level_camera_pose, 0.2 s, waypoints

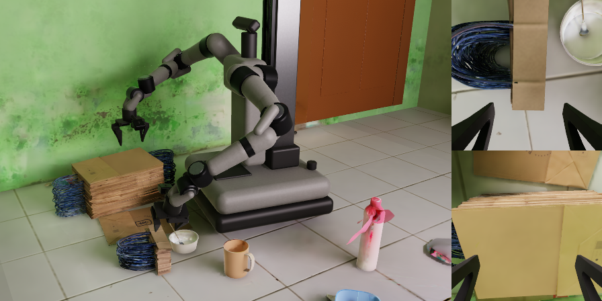R -379 628 1834, 0 100 -1, -84 0 -54, 89. L -193 767 1376, -27 91 32, 91 14 38, 64. Base. Camera 921, 0 34 94, 100 0 0
R405657708500600499416500446089 L452692594473591532591514538064 B500500500

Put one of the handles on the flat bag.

L450695593472591531591515539065
